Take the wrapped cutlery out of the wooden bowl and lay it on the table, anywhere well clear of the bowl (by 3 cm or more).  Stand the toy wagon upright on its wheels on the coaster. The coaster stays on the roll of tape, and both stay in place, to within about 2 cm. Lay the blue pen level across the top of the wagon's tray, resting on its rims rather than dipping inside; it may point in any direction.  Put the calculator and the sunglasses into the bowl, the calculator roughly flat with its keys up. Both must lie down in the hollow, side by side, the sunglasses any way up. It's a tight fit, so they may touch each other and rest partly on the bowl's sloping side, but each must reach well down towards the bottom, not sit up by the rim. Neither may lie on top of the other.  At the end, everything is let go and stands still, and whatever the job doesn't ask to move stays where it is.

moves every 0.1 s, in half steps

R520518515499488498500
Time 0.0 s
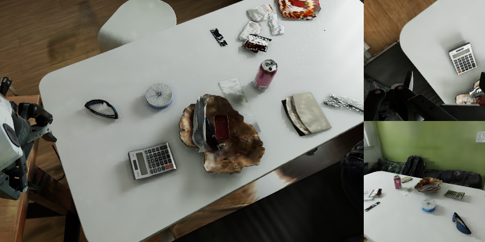C564 R436630287503600500515500599088e317549311

R538534530496476498500
R550544536496470498500
R559554542496464498500
R564558543495460496500
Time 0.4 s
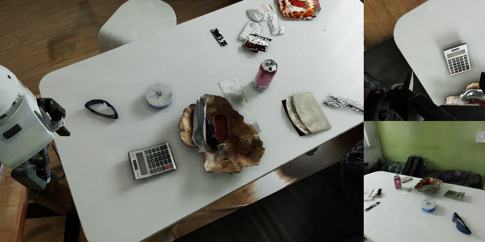C564 R442636292504600498502501600088e322549311

R561554538495462496500
R562554539495460496495
R565554540495458496495
R563548537495462496500
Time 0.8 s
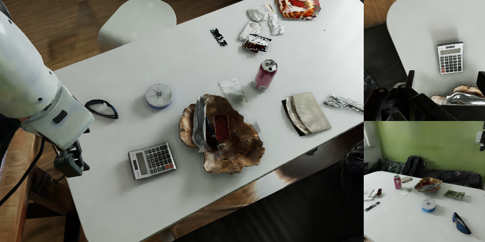C564 R450644299506600497483504598083e330548311

R566548539495462496500
R570548541495460496500
R568542538495462496500
R571546538495460496500
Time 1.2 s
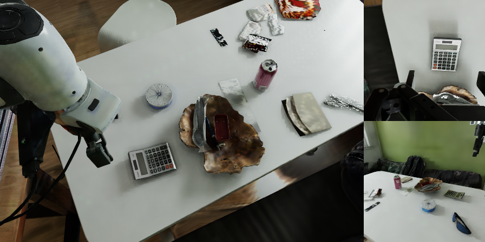C564 R458652305508600496465506594083e339548312

R575548540495458496500
R571544538495462496500
R575548540495460496495
R576550542497460495495
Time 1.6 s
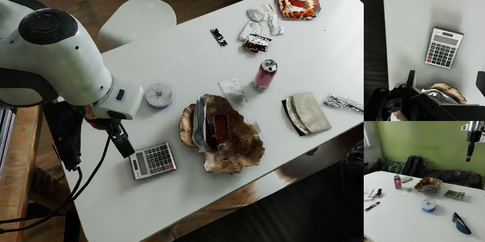C564 R466659312510599495448509585080e348550313

R572546540497462495500
R573548541497462495500
R577548543497460495500
R573544541498462497500
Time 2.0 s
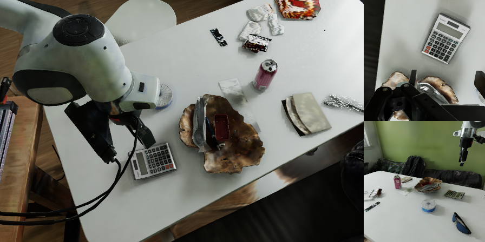C564 R474667318512599495434512574078e358552315

R576548545498460497500
R578550545498460497500
R574546543497462495500
R577550546497462495495
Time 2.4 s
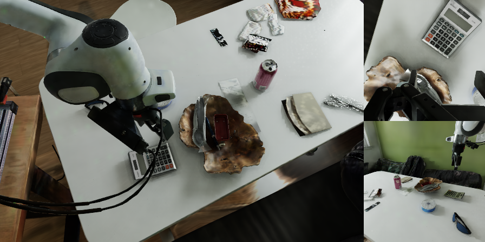C564 R482674324514599495421514560077e368556318

R579552547497460495495
R574548543497462495500
R577550543497460495500
R580550544497460495500
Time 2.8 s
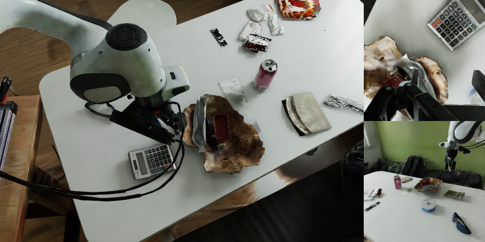C564 R491682331516599496412516544073e377562320

R576546542497462495500
R579550542495460496500
R579550540494460495500
R577546536495462493500
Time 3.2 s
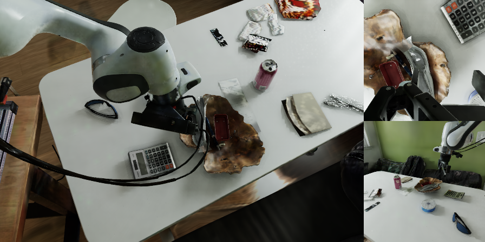C564 R499689338517599498405517527073e385568322

R562534525497472495500
R555528520497476495495
R550522516497478495495
R548518515497480495500
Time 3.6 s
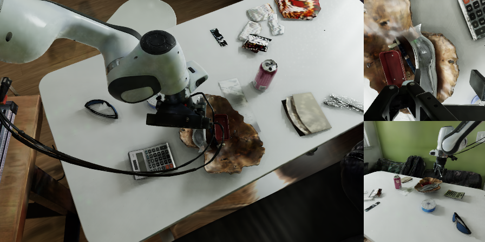C564 R504694341518598498403518516068e391574323

R544516513498482494500
R540514511499484496500
R536512509499486496500
R532510507499486496500
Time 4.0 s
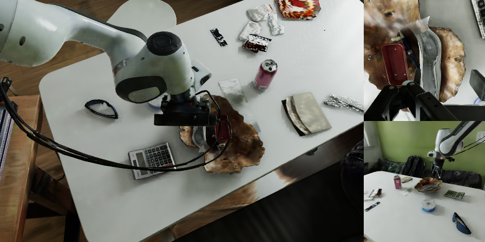C564 R507697343519598499402519510068e393577323

R532510507498486497500
R530510508498486497500
R528508505499490496500
R521504502499492496500
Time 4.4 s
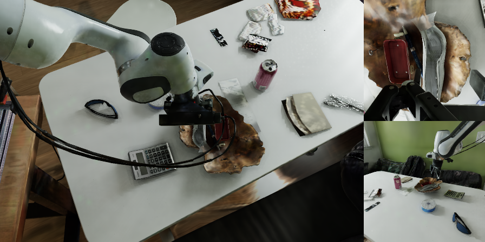C564 R509698345519598499402519506068e395579323

R519500499499494496500
R516498498499494496500
R516496498499494496500
R516496498
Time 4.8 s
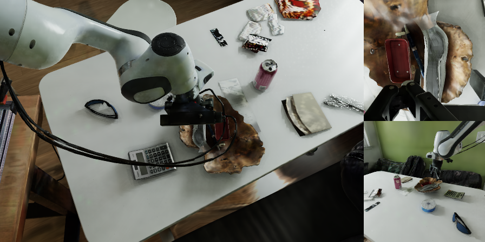C564 R510698345520598499402520505068e395580323

R513498498
R509500499
R504502499
hold
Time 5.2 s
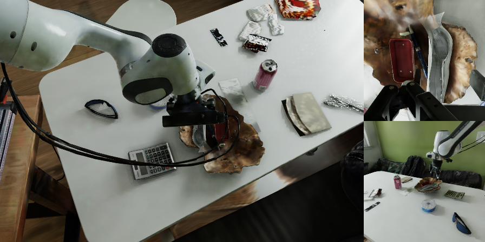C564 R512698345521598499402521503068e396580323

hold
hold
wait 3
R504528499
R513558501501498502500
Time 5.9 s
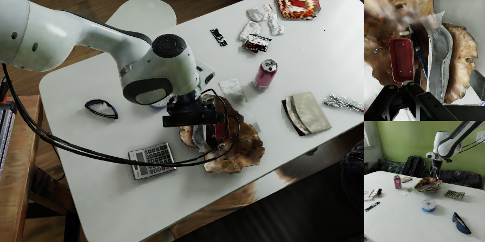C564 R512700345521598500402521503068e397581323

R513558501
R518568502
R520566501500498500500
R518550502
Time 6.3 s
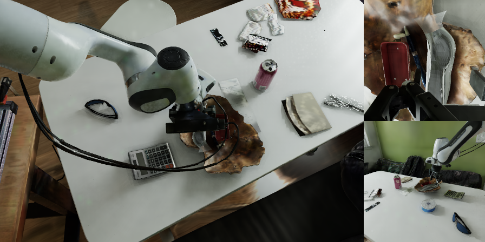C564 R513709345520598500402520502068e400587323

R518546502
R517538503
R516532501
R513528501
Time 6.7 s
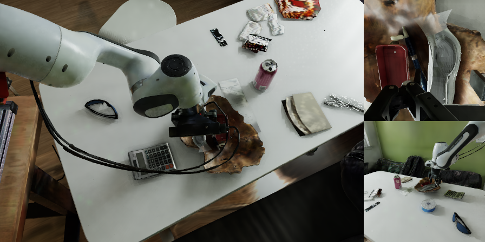C564 R515715345520598500402520502068e403591323

R511526502
R510522500
R508518501
R507514500
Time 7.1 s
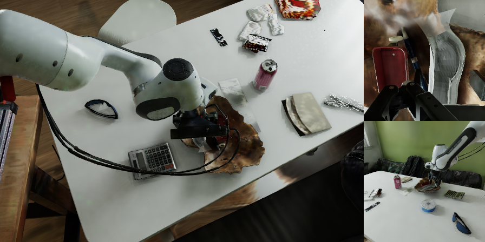C564 R515718345520598500402520502068e404594323

R507512500
R506512501
R504512499499498498489
R504512499499498498489
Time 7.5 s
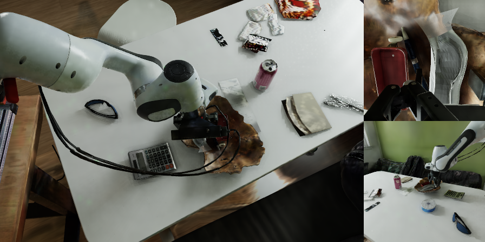C564 R516720345520598500402520501061e405595324

R503508500500498500493
R503506500
hold
hold
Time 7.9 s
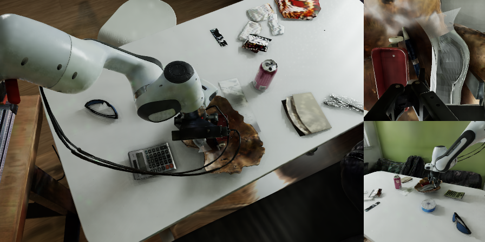C564 R516720345521598500402521501058e405596324

hold
hold
R497502500498500501460
R497502500498500501460
R497502500498500501460
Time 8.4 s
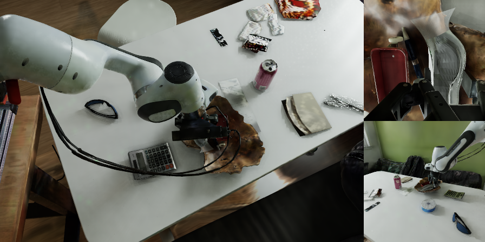C564 R516721345521598500402521501044e405596324

R500500500500500500460
R497500500500500500460
R497500500500500500460
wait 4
R496484501
R493468500
R491436509
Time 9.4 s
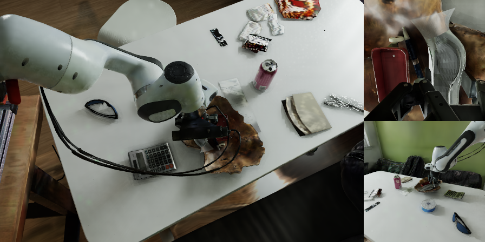C564 R517720345521598500402521501044e405595324

R490404517
R481404543
R470418565499502506490
R464440574497504507490
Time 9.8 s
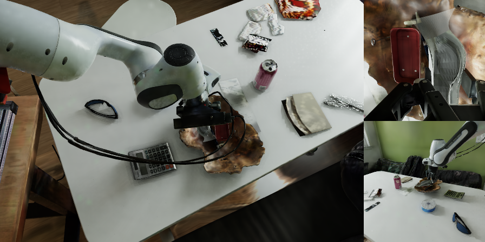C564 R518709352522598501402522499044e403591325

R463468583497506507490
R467486585497506507490
R473494583496506505490
R483494556498508504490
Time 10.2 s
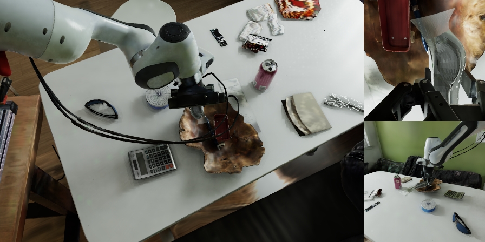C564 R513707366520598501402520499044e401590330

R490494559497508502490
R493498563497508502490
R495502577497508502490
R498502563497508502490
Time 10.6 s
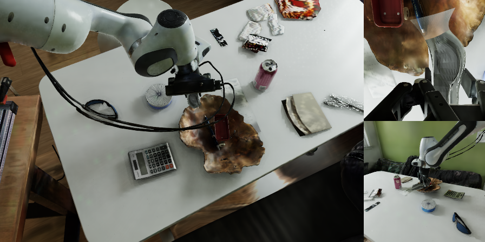C564 R510707376518598501402518500044e400591335

R498504567497508502490
R500504569497508502490
R499504579497508502490
R502502562496506501490
